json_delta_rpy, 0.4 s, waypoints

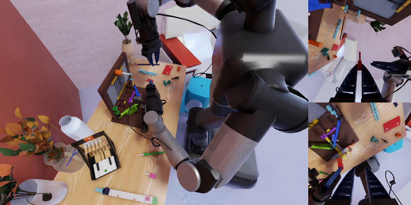R 355 -136 310, -14 -4 -99, -53 -84 11, 26. L 354 -52 240, 29 -96 -5, 34 5 94, 10. Camera 220 458 796, 13 -55 -83, -97 -22 -1

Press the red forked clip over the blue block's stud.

{"right": {"position": {"x": 3.5, "y": -19.0, "z": 8.8}, "rotation": {"roll": -0.1, "pitch": -0.2, "yaw": 0.0}}, "left": {"position": {"x": 9.3, "y": 1.5, "z": 3.9}, "rotation": {"roll": 0.2, "pitch": 3.3, "yaw": 1.0}, "grip": 0.00}}
